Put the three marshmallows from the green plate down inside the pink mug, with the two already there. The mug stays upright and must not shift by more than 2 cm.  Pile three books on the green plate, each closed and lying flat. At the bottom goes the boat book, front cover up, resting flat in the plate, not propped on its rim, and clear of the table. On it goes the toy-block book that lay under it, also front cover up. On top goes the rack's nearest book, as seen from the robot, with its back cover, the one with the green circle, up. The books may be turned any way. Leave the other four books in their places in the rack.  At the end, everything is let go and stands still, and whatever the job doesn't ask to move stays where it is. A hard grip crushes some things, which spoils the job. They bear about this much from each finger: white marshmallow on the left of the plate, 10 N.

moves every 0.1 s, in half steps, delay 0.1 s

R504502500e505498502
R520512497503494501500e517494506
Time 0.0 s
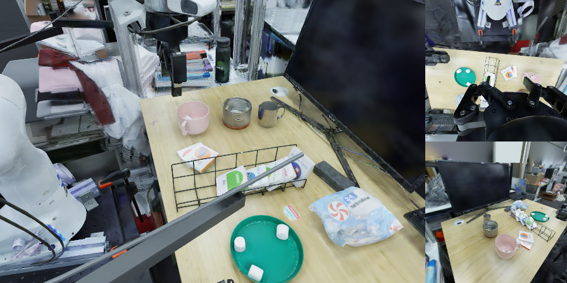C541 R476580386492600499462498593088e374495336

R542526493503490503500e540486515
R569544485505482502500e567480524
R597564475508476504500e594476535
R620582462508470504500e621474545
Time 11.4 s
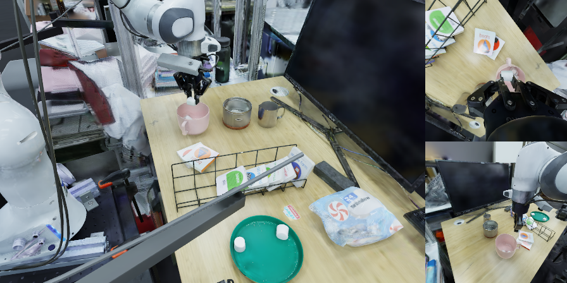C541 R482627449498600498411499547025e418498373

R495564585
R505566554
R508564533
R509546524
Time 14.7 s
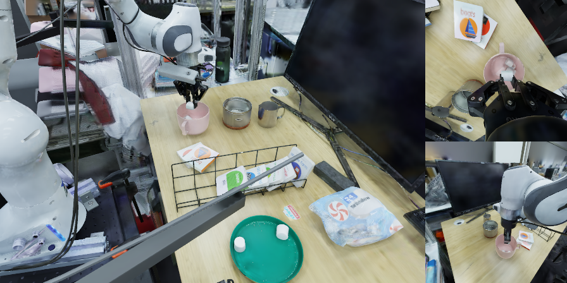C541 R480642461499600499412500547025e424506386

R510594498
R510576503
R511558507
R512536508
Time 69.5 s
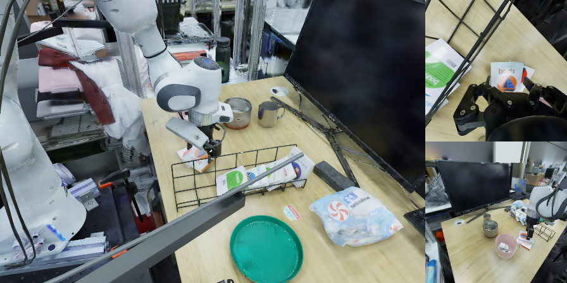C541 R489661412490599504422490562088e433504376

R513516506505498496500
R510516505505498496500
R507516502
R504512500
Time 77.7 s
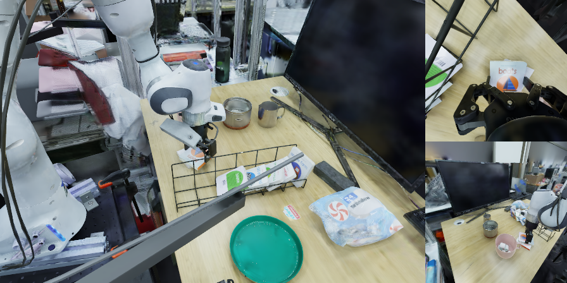C541 R486664416496600503421495562087e433506379

hold
hold
hold
hold
hold
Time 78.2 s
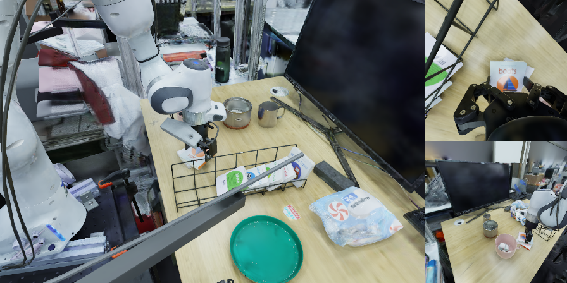C541 R487664416496600503421495562087e433506379

hold
hold
hold
hold
hold
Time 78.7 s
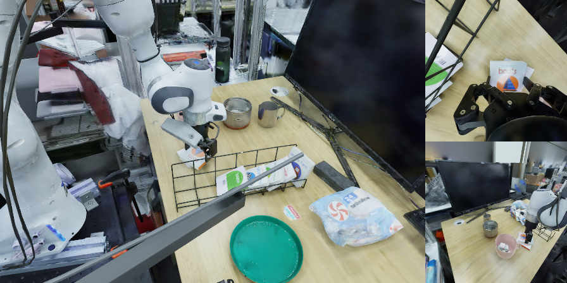C541 R487664416496600503421495561087e433506380

hold
R498484501
R498468501
R498438501
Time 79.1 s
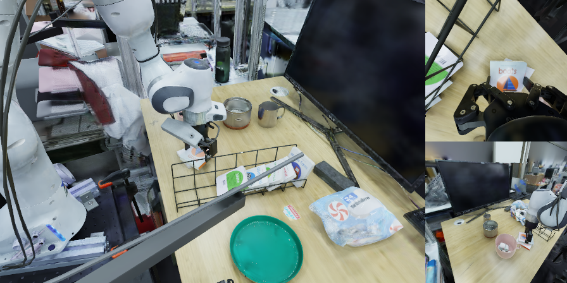C541 R487664416495600502420495560087e432506379

R496408501
R494364502
R492330501
R491316488
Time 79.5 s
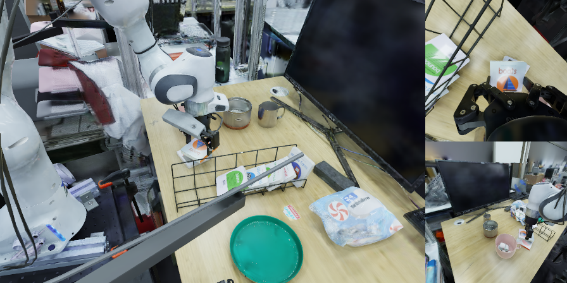C541 R488654416495600500420496560087e427501374

R494316477506502498490
R514360435506498498490
R532404401503496497490
R552452363501492497490
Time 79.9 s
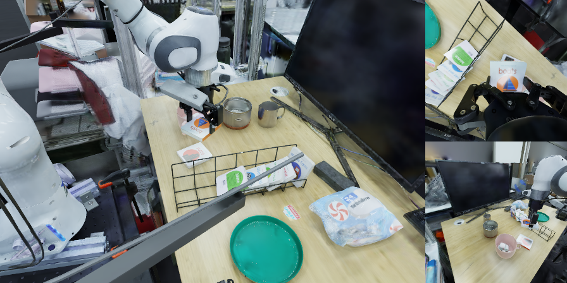C541 R491630413496600501420496560087e415494360

R565484342502488499490
R571496335502486499490
R574500336502484499490
R576498342501482497490
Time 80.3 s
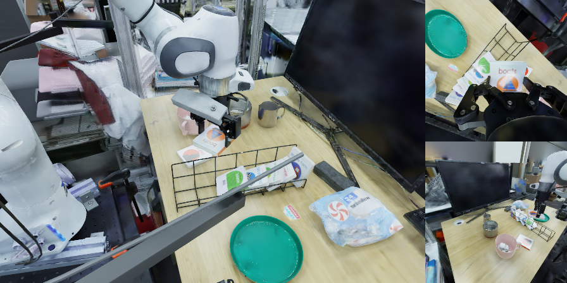C541 R502626390496600501418496557087e414493353

R582498346501482497490
R589500348499482498490
R595502348499482498490
R594516356500482500490
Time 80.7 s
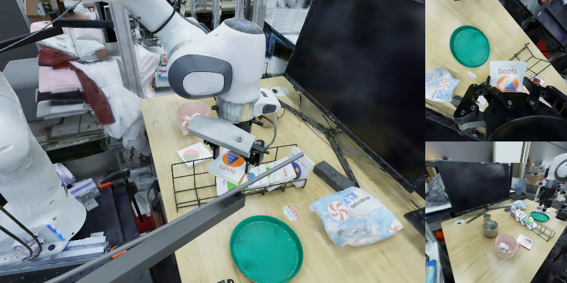C541 R514625364498600501414498551087e417493350

R592528368502484499490
R580572394503486501490
R569610415503488501490
R560640437502490499490
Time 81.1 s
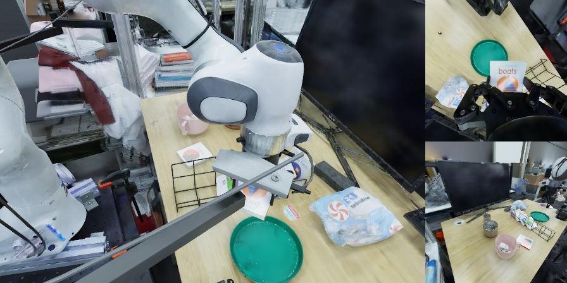C541 R524629343498600500411498546087e428497353

R556656449501492497490
R549644460500494496490
R545628466500496496490
R540594475502496495490
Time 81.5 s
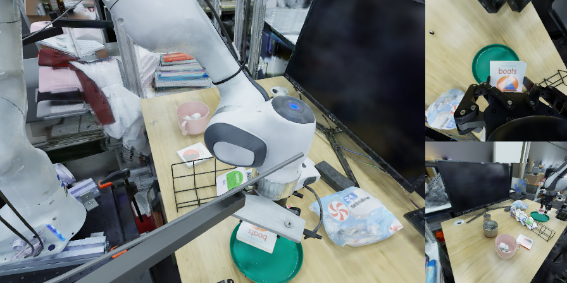C541 R529648335496600499410496542087e444506358

R536568482504498494490
R531540493505498492490
R525520499505500492490
R520508503505500492490
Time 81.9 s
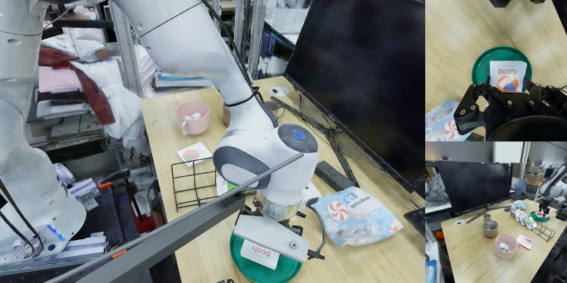C541 R531659332495600498409496541087e453513359

R517504505505500492490
R515504505506500493490
R512504504506500493490
R509504501504500494490
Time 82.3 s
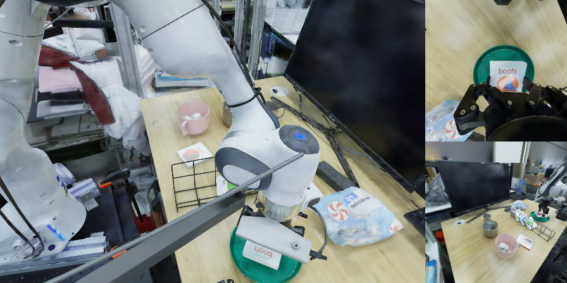C541 R533659332496600499409497541087e453514359

R506504500
hold
hold
hold
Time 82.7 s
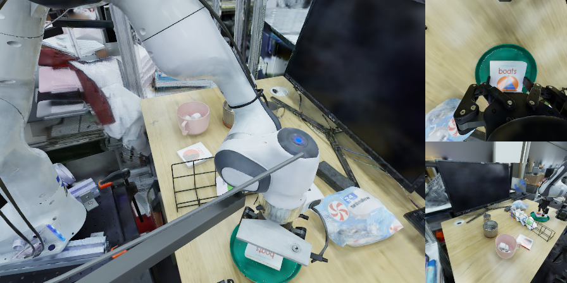C541 R534659332498600500409498541087e454514358

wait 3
R498514501
R501530502
R501540502
R501544502
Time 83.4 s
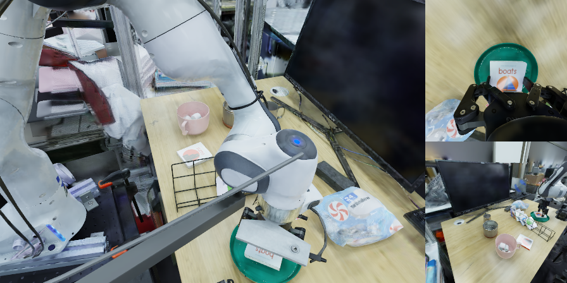C541 R534661332498600500409498541087e455515358

R504530499
R506516498
R509504497
R510498498
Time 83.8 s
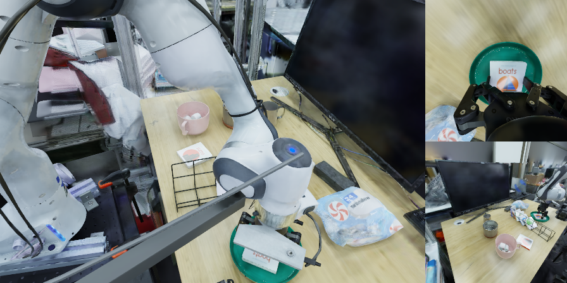C541 R533666333498600500409498541087e457517359

R508500499
R506500500
R504502500
hold
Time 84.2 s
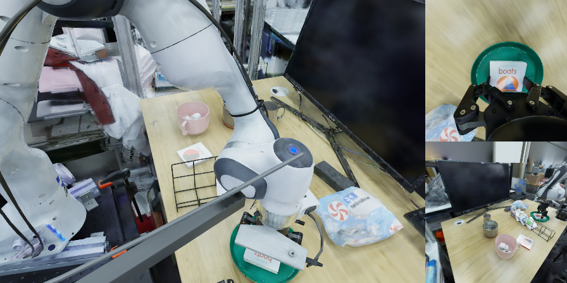C541 R534666332498600500409499541087e457518359

hold
hold
R498498501503500501514
hold
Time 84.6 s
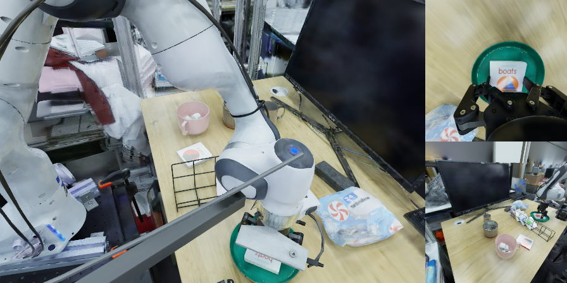C541 R534666332499600500409499541087e458518359

hold
hold
R497500503
R497500503
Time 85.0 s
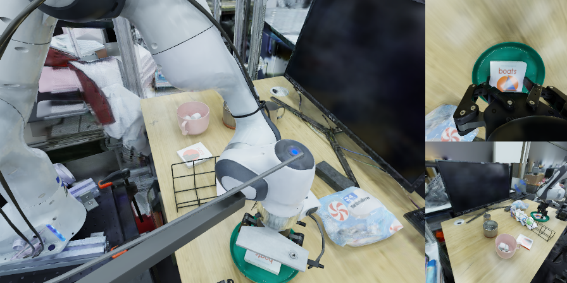C541 R534666332499600500409499541088e458518358

hold
hold
hold
hold
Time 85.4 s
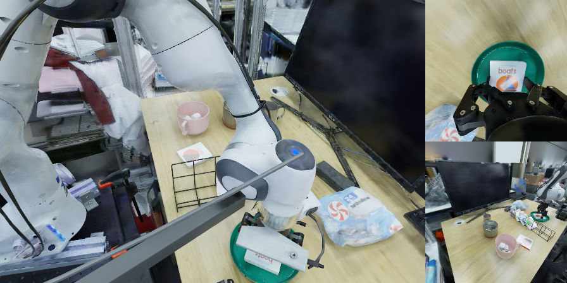C541 R534666332498600501409498541088e458518358

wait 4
R498496501
R498494501
R500488500
R498482501
R500468500
R497456499
R497440499
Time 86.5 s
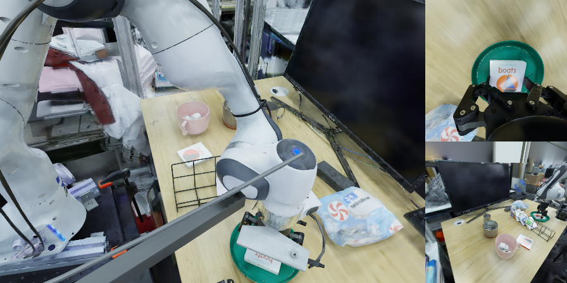C541 R535665333498600502409497541088e457517358

R495428498
R492440496
R489458498
R484476497494500500500
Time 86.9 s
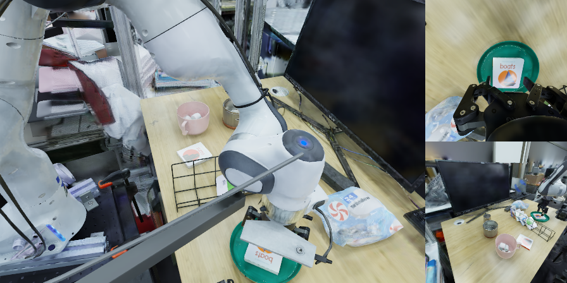C541 R536658333499600504409497541088e454514357

R482488496492500503500
R480492497492500503500
R482490496492502503500
R485490499494502500500
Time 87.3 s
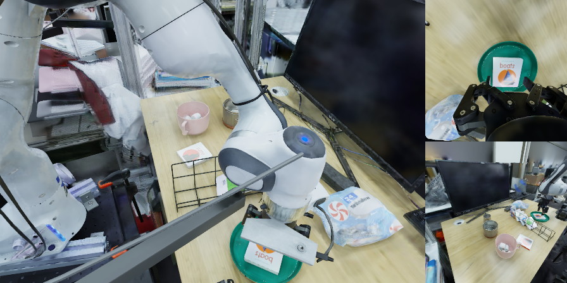C541 R536657333498600503408497540088e453513357

R489490500
R496492500
R501494497
R505498496
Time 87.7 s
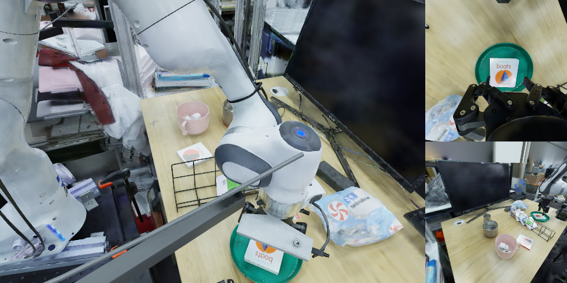C541 R534656333497600501409497541088e452512358

R505502496
R506504498
R504504499
R504504499
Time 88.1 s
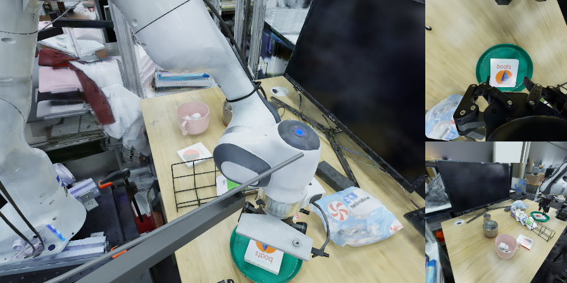C541 R534655332498600501409498541088e451512358

R503504501
R503504501
R503504501
R503504501
R503504501
R503504501
R502504499
R502504499
R501504497
R501504497
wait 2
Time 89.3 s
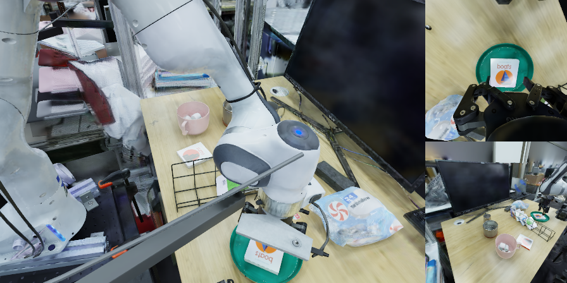C541 R534656333498600500409498541088e451512358

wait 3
R499476509500502500500
R492454518501504502500
R480406537501508502500
R466362557503510503500
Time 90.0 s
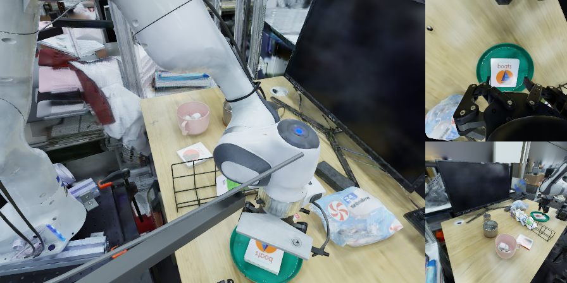C541 R534654333499600499409499542088e450511358

R444346585506514504500
R421346604508518504500
R395384626508522505500
R376424644508526505500
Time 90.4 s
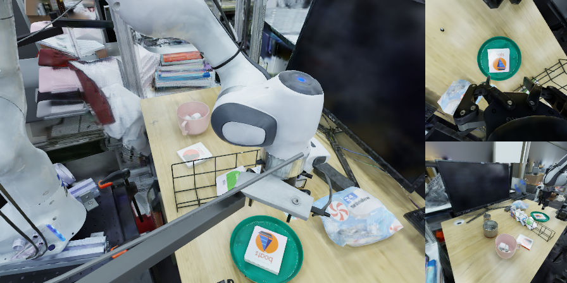C541 R533636343499600499412500548088e438502358

R366460656507530508500
R362482662507532508500
R365492665507532508500
R371492663507532506500
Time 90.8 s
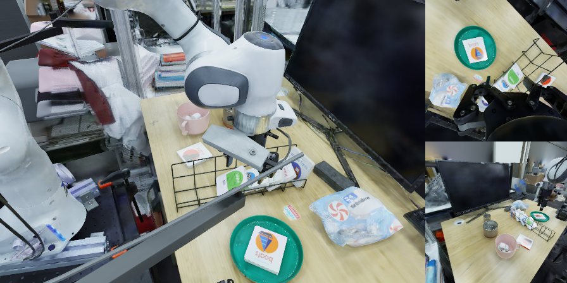C541 R518629367497600502421496561088e424496355

R376492659506532504500
R380490655505532502500
R382490655503532503500
R384492654503534503500
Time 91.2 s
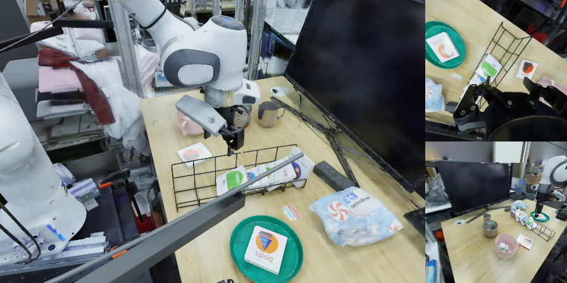C541 R502629393495600505432493573088e417494355

R395512637506530504500
R406532620506528504500
R429570580506522504500
R452602548504516505500
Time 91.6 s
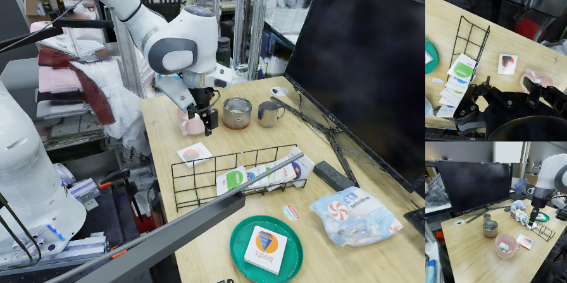C541 R488631414496600507442491581088e414493359

R473620519501510504500
R487624505500506504500
R494602500
R496580500
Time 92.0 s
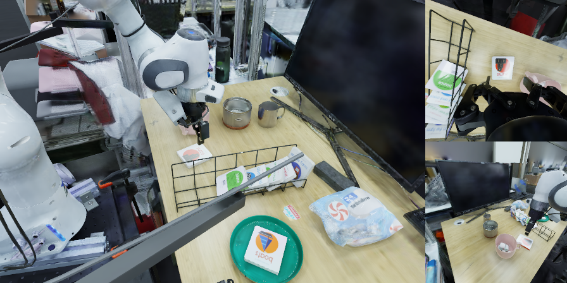C541 R484646418495600509447490584088e420497368

R501546504
R502522506
R502508506
R502502506
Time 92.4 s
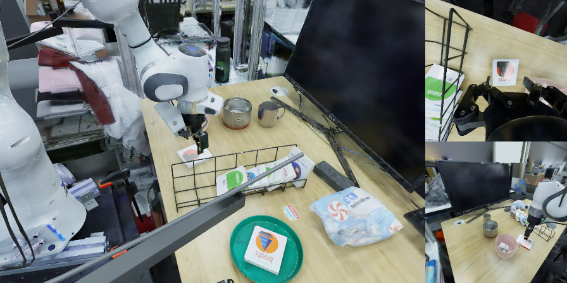C541 R484653418495600508448491585088e425500374

hold
hold
hold
hold
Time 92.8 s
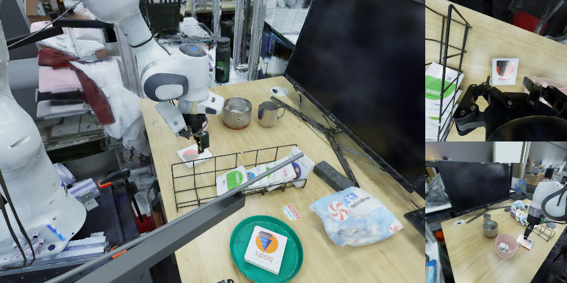C541 R484653419495599509447490584088e425500374

hold
hold
hold
hold
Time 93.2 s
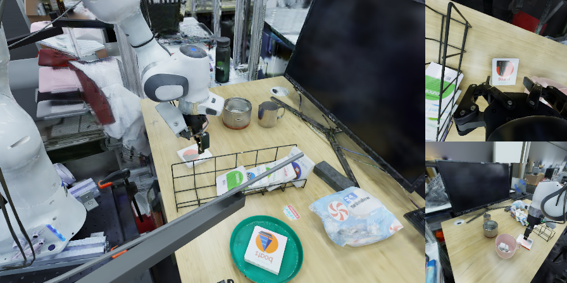C541 R484654419495599509447489584088e425500375

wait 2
R496520500
R495544498
R495562498
R503574497
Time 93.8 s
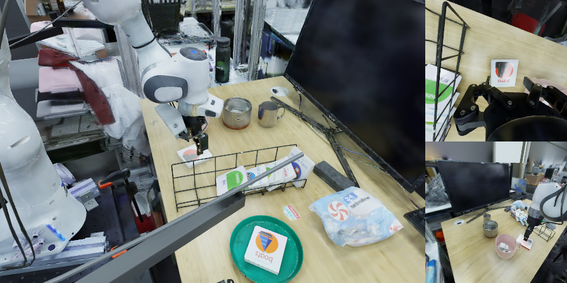C541 R483656419493599509447488584088e426502376

R509568495
R513558495
R516538496
R515520499
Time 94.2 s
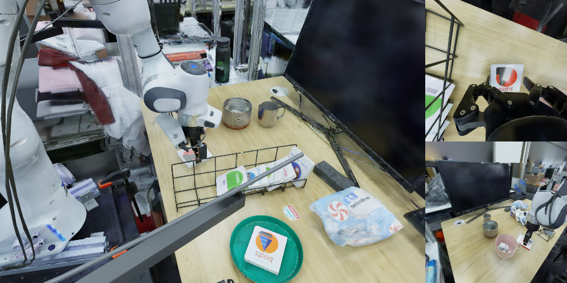C541 R481665418492599509447488584088e431506381

R515506499
R513500500500502494500
R512498498500502494500
R510498498
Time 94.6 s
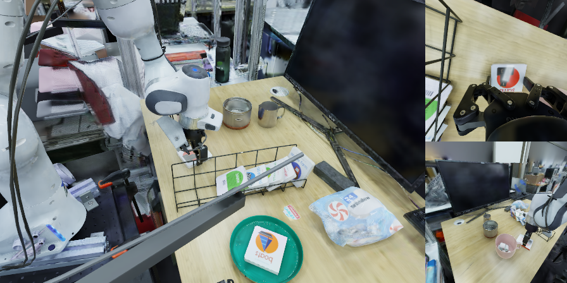C541 R482667419492599509447489584088e433508382

R508500497
R503500497
R499500496
R496500495
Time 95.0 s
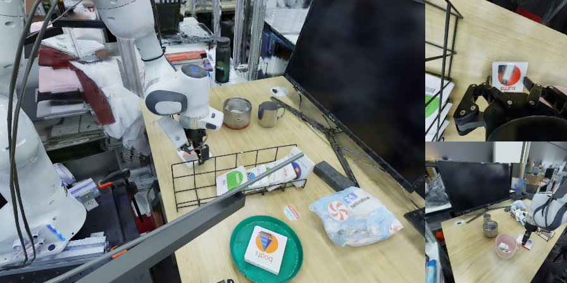C541 R484667419494599509447490584088e433508382

R496500495
R497500497
R497500497
hold
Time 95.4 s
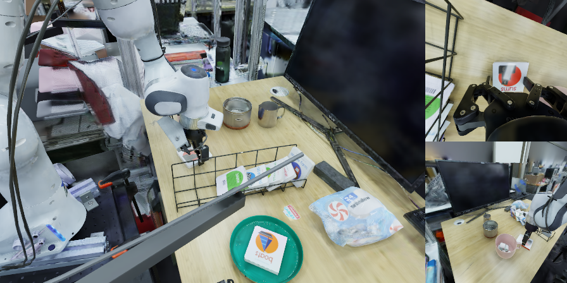C541 R484667418495599509447490584088e433508383

hold
hold
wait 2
R499498503
R498496505
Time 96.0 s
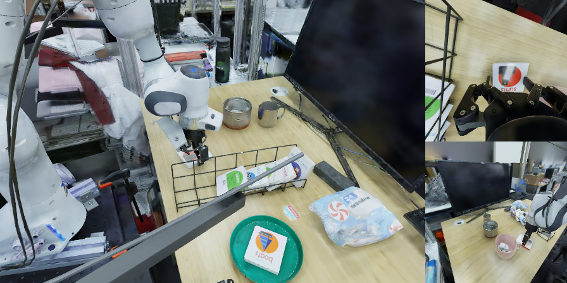C541 R483667418495599508448490585088e433508383

R496496508
R496496508497500499500
R496496508
R497496510
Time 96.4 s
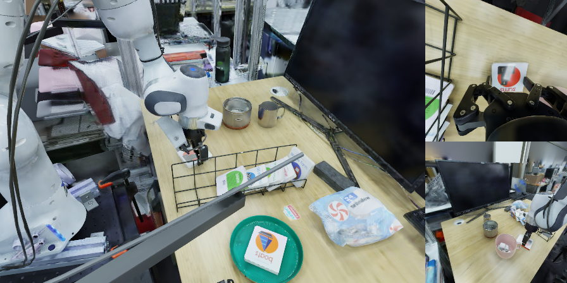C541 R483667419495600508447490585088e433508383

R498498505
R501498502
R504498499
R504498499
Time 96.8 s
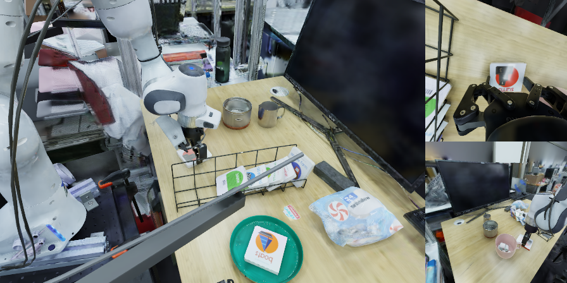C541 R482667420495600508447491585088e433508383

R504498499
hold
hold
R499498503497500499500
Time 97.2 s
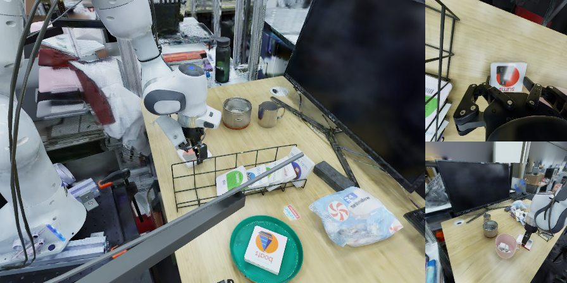C541 R483667420495600507447491585088e432508384

R499498503497500497500
R498498505
R497498503495500498500
R499498503
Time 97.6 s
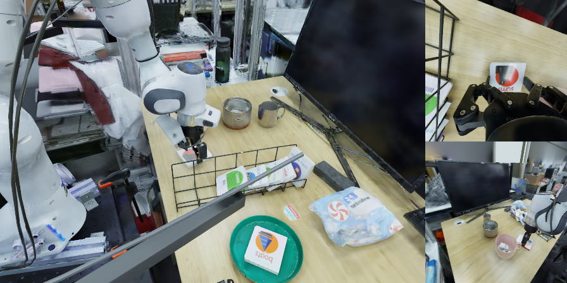C541 R482667420496600506447493585088e431508385

hold
hold
hold
hold
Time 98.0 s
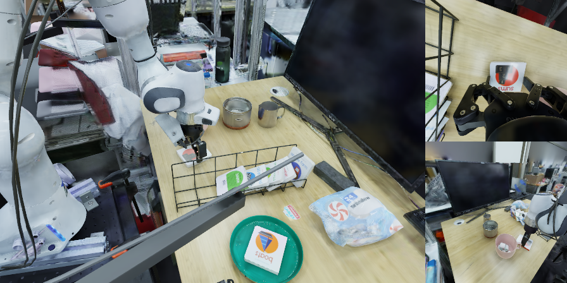C541 R482667421497600504447495585088e430508385

hold
R496500501
R495502504
R494502507
R492504507
R492504507
R493506509
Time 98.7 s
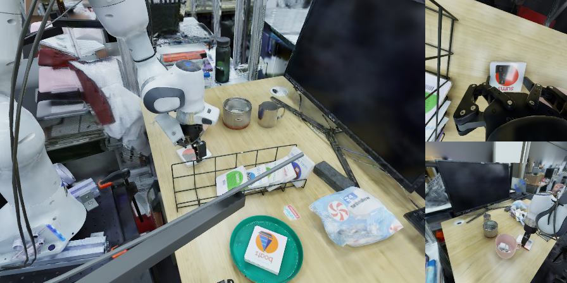C541 R482667421497600504447495585088e430508386

R493506509
R493506509
R494506507
R496506506
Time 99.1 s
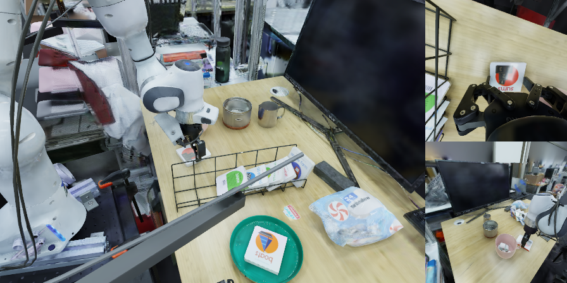C541 R481667422497600504447495585088e430508386

R498506505
R497506503
R498506505
R498506505
R498504505
R500502504
R501502504
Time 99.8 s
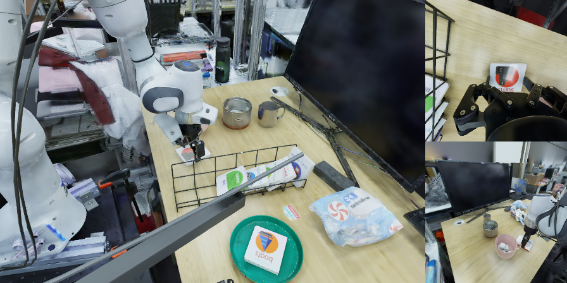C541 R481667422497600504447495585088e430508386

R503500503
R503500503
R503500503
hold
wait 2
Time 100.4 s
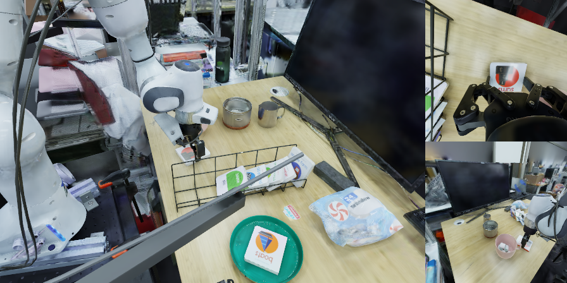C541 R481668422497600504447495585088e430508386

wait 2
R499500498500500500487
R499500498500500500487
R499500498500500500488
R499500498500500500488
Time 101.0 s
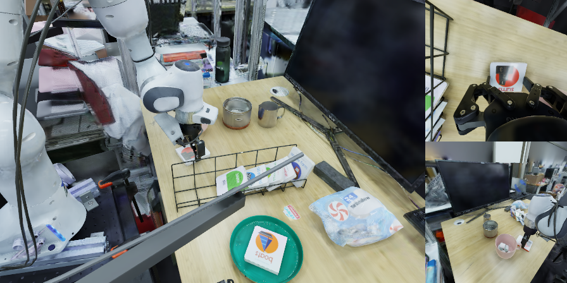C541 R481667423497600504447495585087e430508386

R499500498500500500488
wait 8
R500484496
R500470494
R501442487
R499416481
R493372481
R487340481
R479314482
